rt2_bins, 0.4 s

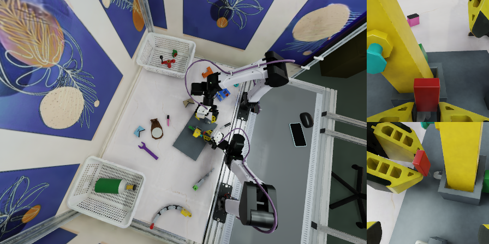R 232 -103 103, -19 74 -65, 96 0 -29, 69. L 206 -28 69, 90 -28 -32, -30 -96 0, 15. Camera 293 115 847, 8 -22 -97, -95 -31 -1

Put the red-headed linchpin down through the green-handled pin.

0 126 127 126 131 121 132 63 132 132 122 127 127 129 255
